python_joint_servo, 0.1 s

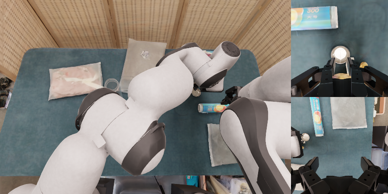R joints 0 -41 1 -153 1 113 44, 335 -243 321, 2 1 -100, -100 -2 -2, 85. L joints -32 51 -13 -76 14 126 83, 555 -243 70, 2 1 -100, -6 100 1, 26. Camera 166 25 866, 37 0 -93, 8 -100 3
right.servo_j([0.004, -0.721, 0.017, -2.663, 0.018, 1.964, 0.769])
right.gripper.move(0.085)
left.servo_j([-0.561, 0.886, -0.228, -1.330, 0.237, 2.197, 1.443])
left.gripper.move(0.026)

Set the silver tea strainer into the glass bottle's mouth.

left.servo_j([-0.626, 0.846, -0.158, -1.429, 0.286, 2.314, 1.249])
